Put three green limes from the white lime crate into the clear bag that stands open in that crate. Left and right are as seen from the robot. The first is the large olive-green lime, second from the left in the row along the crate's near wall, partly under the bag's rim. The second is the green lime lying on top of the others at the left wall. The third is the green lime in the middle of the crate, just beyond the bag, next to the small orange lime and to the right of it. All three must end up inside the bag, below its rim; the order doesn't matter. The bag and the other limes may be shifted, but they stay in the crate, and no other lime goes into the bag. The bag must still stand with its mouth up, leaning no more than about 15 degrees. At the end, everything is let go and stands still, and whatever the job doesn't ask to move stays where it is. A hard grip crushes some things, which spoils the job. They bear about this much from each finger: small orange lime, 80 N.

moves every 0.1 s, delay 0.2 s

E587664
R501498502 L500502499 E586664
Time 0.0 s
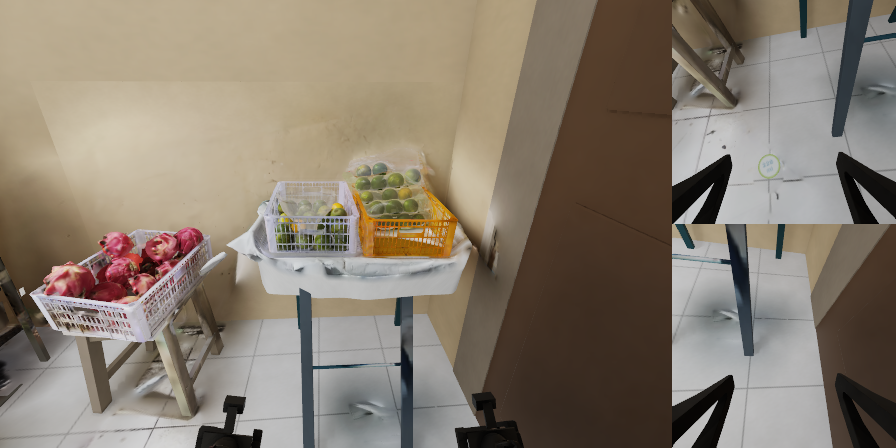C524 R588686369507562578599486502089e582656218 L442686368491561579599516499089e452656217 E502528

R502498502 L500502499 E550619
R501499501 L500502499 E506545
L500502499 E501507
hold
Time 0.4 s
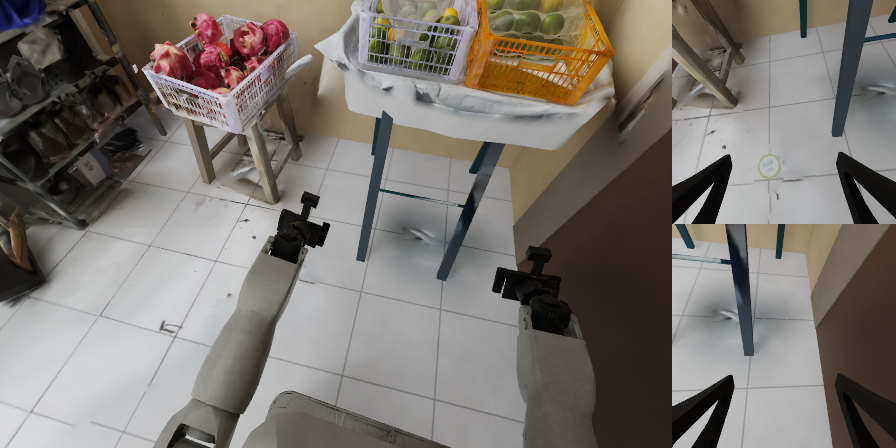C556 R623681338531562572595486472089e571651197 L484681382515561577594516469089e447651235 E517556

hold
R501493500e500493500 L500494500e500493500
R500486500e500486500 L500486500e500486500
R500479500e500481500 L500480500e500481500
R500478500e500480500 L500478500e500480500
R500477500e500478500 L500477500e500478500
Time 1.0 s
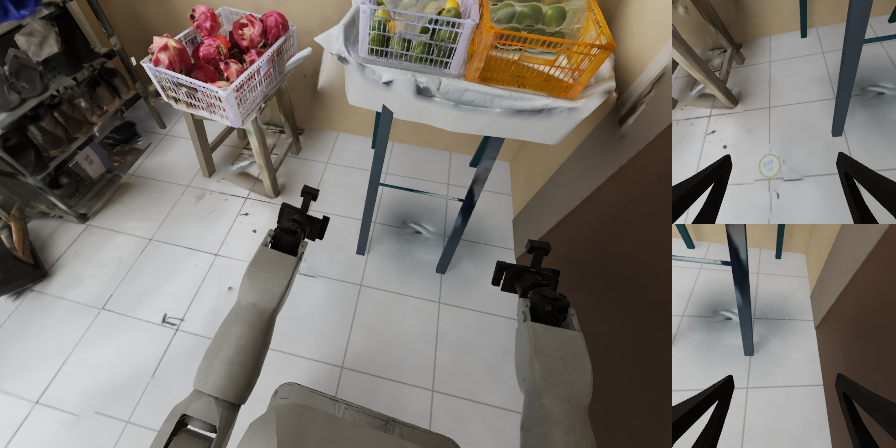C557 R623681338531562572595486472089e571650197 L484682382515561577594516469089e447650235 E517557

R500477500e500478500 L501477501e500478500
R500477500e500478500 L500477501e500478500
R500478500e500478500 L500478500e500478500
R500478500e500478500 L500478500e500478500
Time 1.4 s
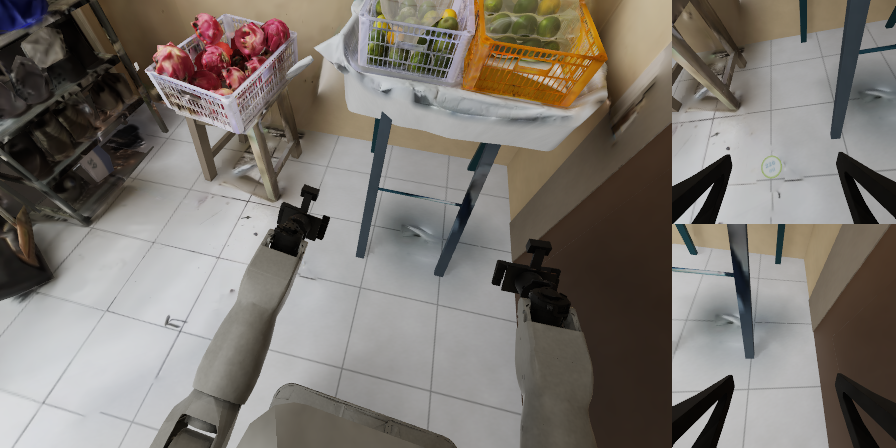C557 R623681338531562572595486472089e571651197 L484682382515561577594516469089e447651235 E517557

R500478500e500477500 L500478500e500477500
R500478500e500477500 L500478500e500477500
R500478500e500478500 L500477500e500478500
R500478500e500478500 L500478499e500478500
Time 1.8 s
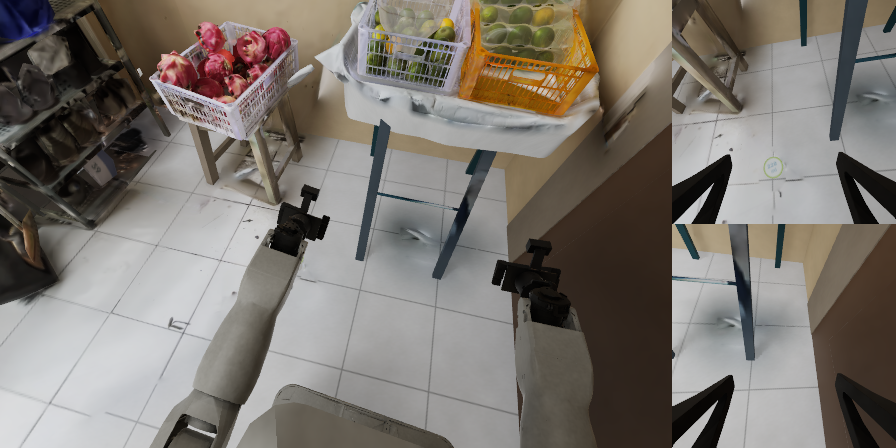C557 R623681338531562572595486472089e571651197 L484682382515561577594516469089e447651235 E517557

R500478500e500478500 L500478500e500478500
R500478500e500478500 L500477500e500478500
R500478500e500478500 L500477500e500478500
R500478500e500477500 L500478500e500478500
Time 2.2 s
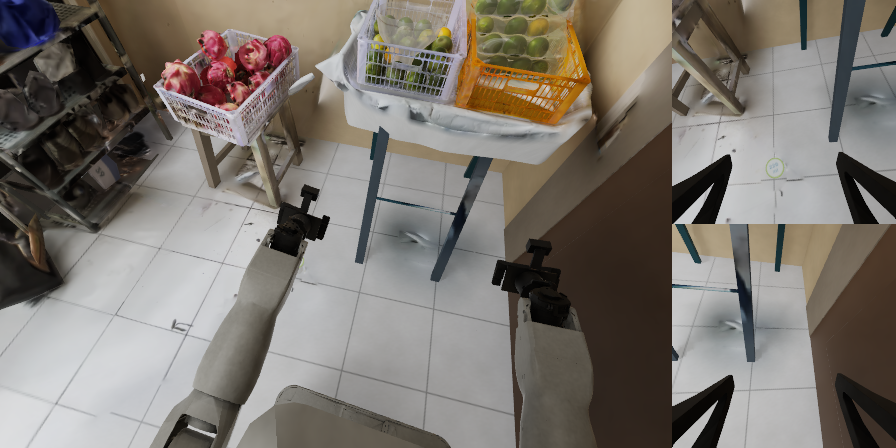C557 R623681338531562572595486472089e571651197 L484682382515561577594516469089e447651235 E517557

R500478500e500477500 L501477500e500477500
R500478500e500477500 L501478500e500477500
R500478500e500478500 L500478500e500478500
R500478500e500478500 L500477500e500478500
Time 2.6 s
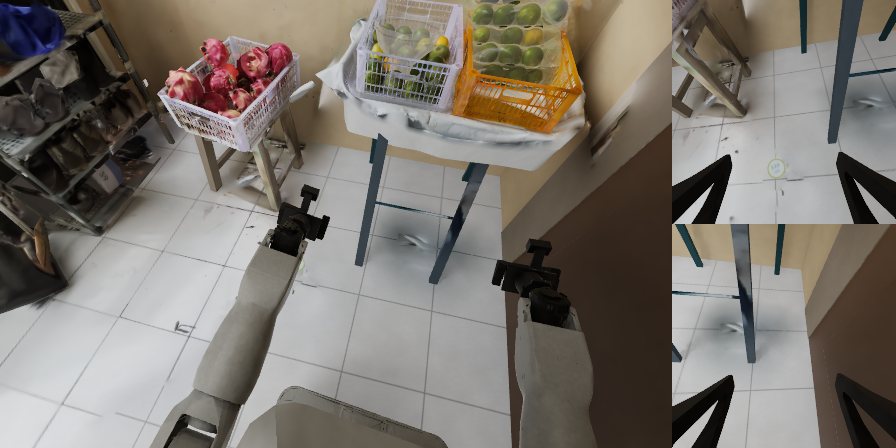C557 R623681338531562572595486472089e571651197 L484682382515561577594516469089e447651235 E517557

R500478500e500478500 L500478500e500478500
R500477500e500478500 L500478500e500478500
R500477500e500478500 L500478500e500478500
R500478500e500478500 L500478500e500478500
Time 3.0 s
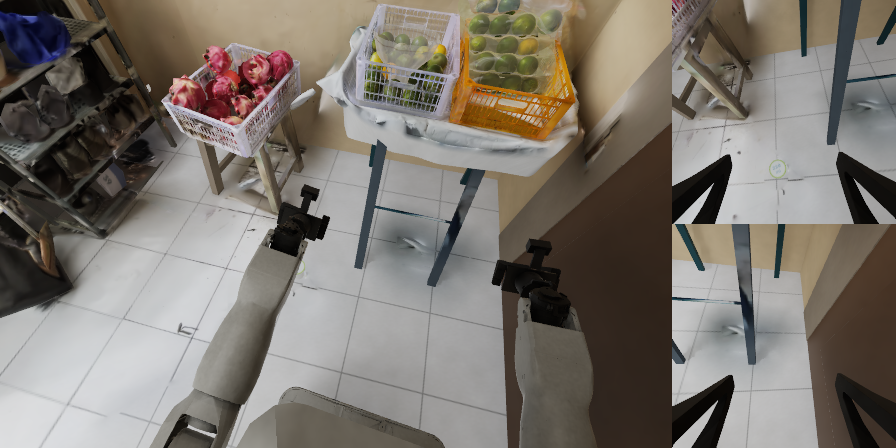C557 R623681338531562572595486472089e571651197 L484682382515561577594516469089e447651235 E517557

R500478500e500477500 L500478500e500477500
R500478500e500477500 L500478500e500477500
R501477500e500477500 L500477500e500477500
R500478500e500478500 L500477500e500478500
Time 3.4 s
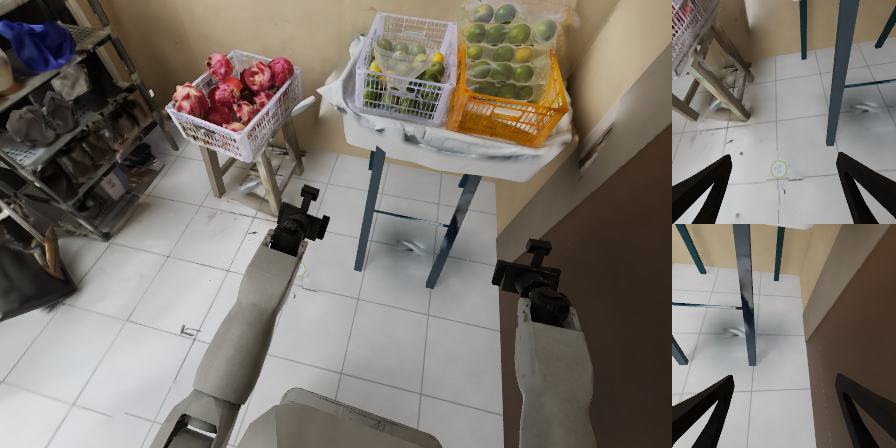C557 R623681338531562572595486472089e571651197 L484682382515561577594516469089e447651235 E517557

R500477500e500478500 L500478500e500478500
R500478500e500478500 L500478500e500478500
R500478500e500478500 L500478500e500478500
R500478500e500478500 L500478500e500478500
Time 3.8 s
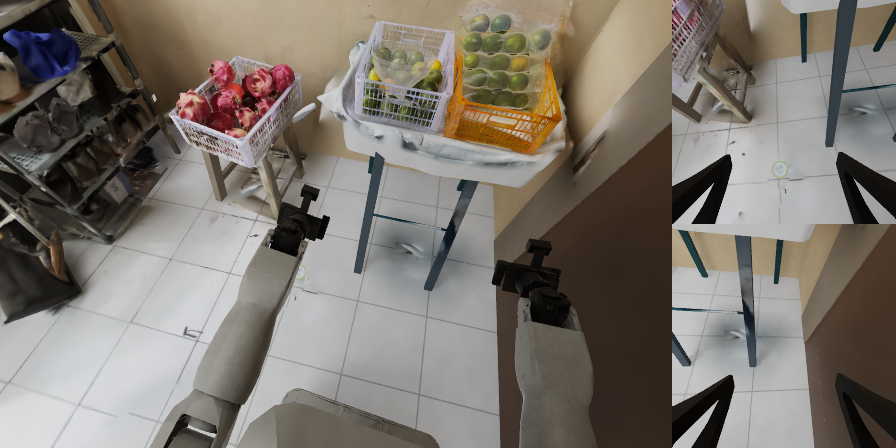C557 R623681338531562572595486472089e571651197 L484682382515561577594516469089e447651235 E517557

R500477500e500478500 L500478500e500478500
R500477500e500478500 L500477500e500478500
R500478500e500477500 L500477500e500478500
R500478500e500477500 L500478500e500477500
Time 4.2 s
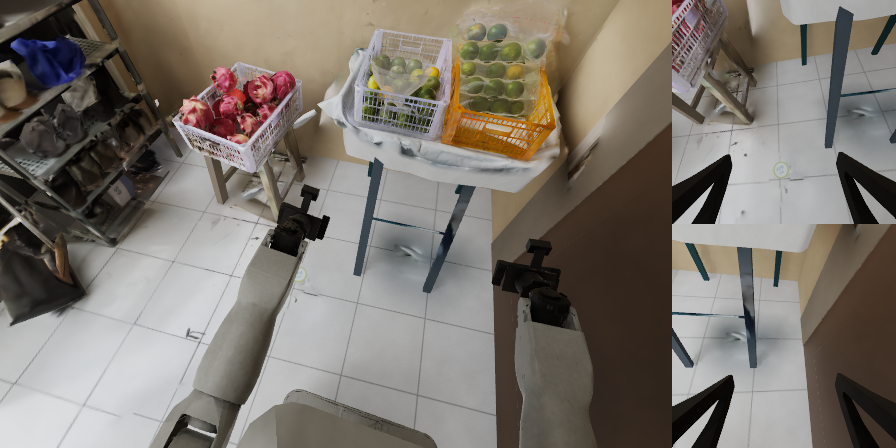C557 R623681338531562572595486472089e571651197 L484682382515561577594516469089e447651235 E517557

R500478500e500477500 L500478500e500477500
R500478500e500478500 L500478500e500478500
R500477500e500478500 L500477500e500478500
R500477500e500478500 L500478500e500478500
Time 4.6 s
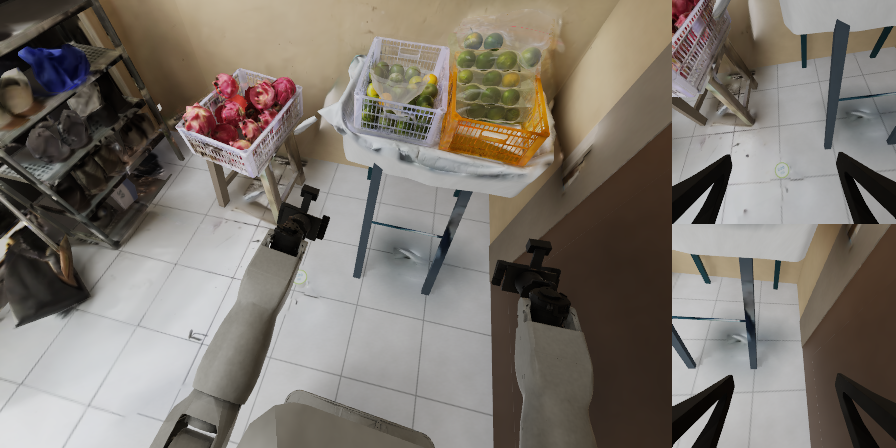C557 R623681338531562572595486472089e571651197 L484682382515561577594516469089e447651235 E517557

R500478500e500478500 L500478500e500478500
R500478500e500478500 L500478500e500478500
R500478500e500478500 L500478500e500478500
R500478500e500477500 L500478500e500477500
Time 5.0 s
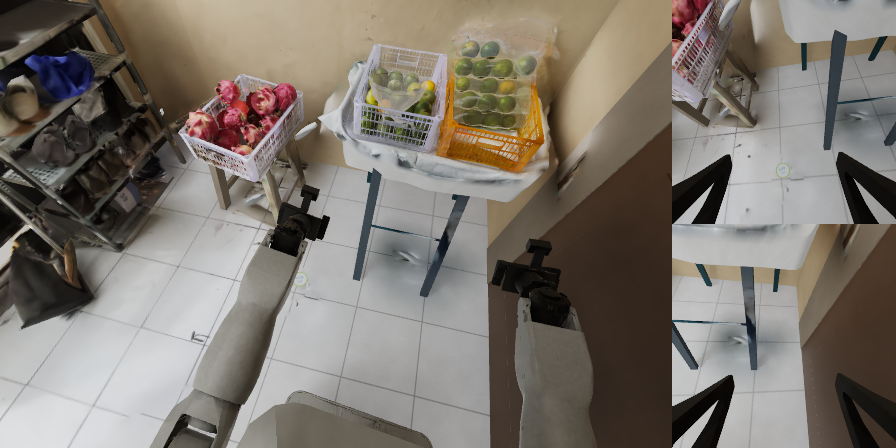C557 R623681338531562572595486472089e571651197 L484682382515561577594516469089e447651235 E517557

R500478500e500477500 L500477500e500477500
R500477500e500477500 L500477500e500478500
R500477500e500478500 L500478500e500478500
R500478500e500478500 L500478500e500478500
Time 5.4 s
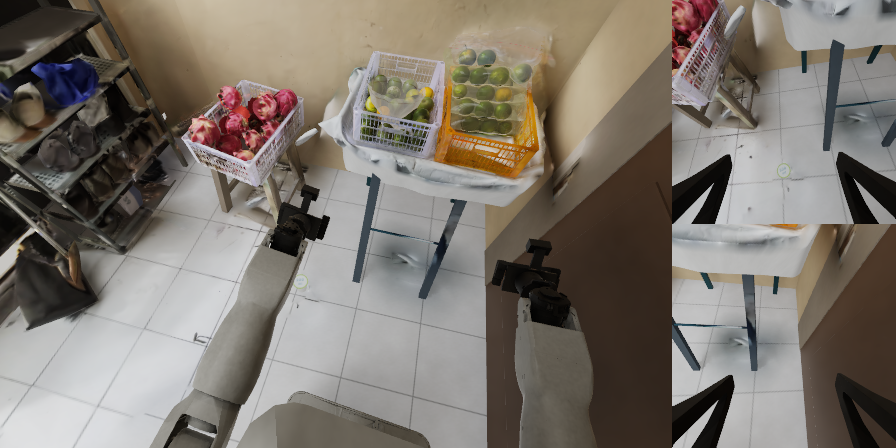C557 R623681338531562572595486472089e571651197 L484682382515561577594516469089e447651235 E517557

R500478500e500478500 L500478500e500478500
R500478500e500478500 L500478500e500478500
R500478500e500478500 L500478500e500478500
R500477500e500477500 L500478500e500477500
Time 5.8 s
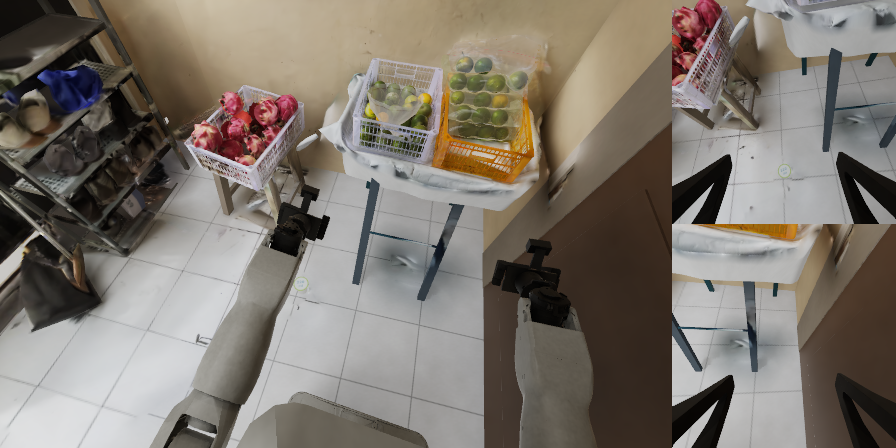C557 R623681338531562572595486472089e571651197 L484682382515561577594516469089e447651235 E517557

R500477500e500477500 L500477500e500477500
R500478500e500478500 L500477500e500478500
R500478500e500478500 L500478500e500478500
R501478500e500478500 L500478500e500478500
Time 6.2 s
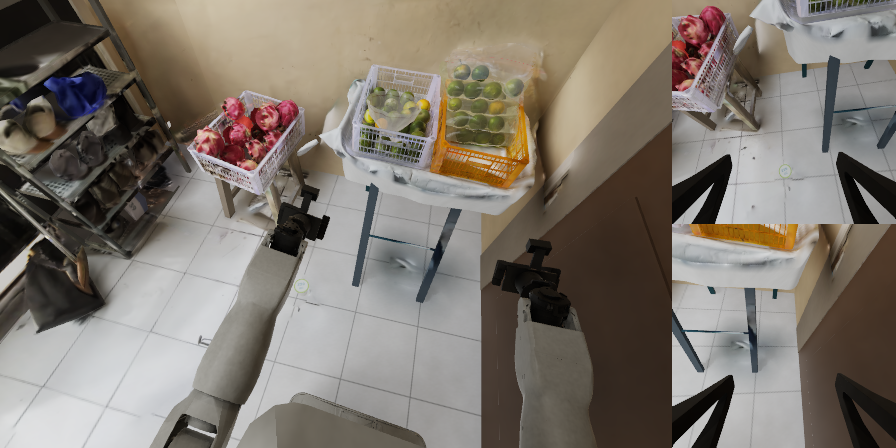C557 R623681338531562572595486472089e571651197 L484682382515561577594516469089e447651235 E517557

R500484500e500484500 L500484500e500484500
R500490500e500491500 L500491500e500491500
R500496500e500496500 L500496500e500496500
Re500497500 L500498500e500497500
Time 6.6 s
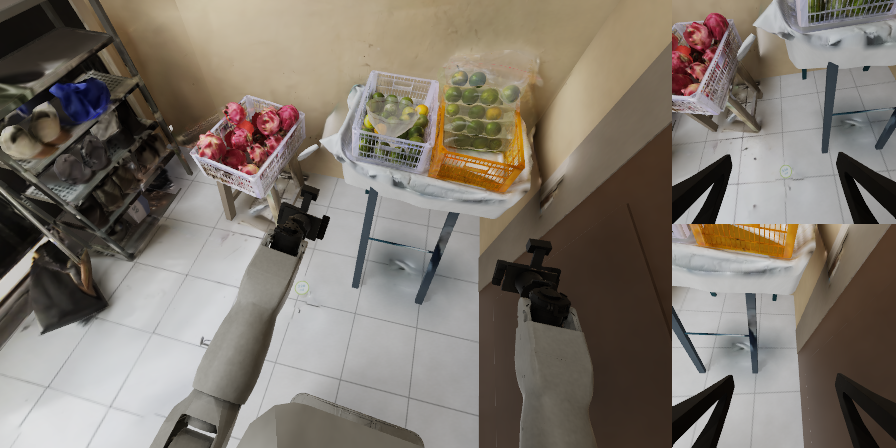C557 R623681339531562572595486472089e571651197 L484682382515561578594516469089e447651235 E517557

Re500498500 Le500498500
Re500498500 Le500498500
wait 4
R494497501498497498460 L501498500499500500483
R488495502496494496460 L502497501499500499483
R475489506493487492467 L505495503498500499491
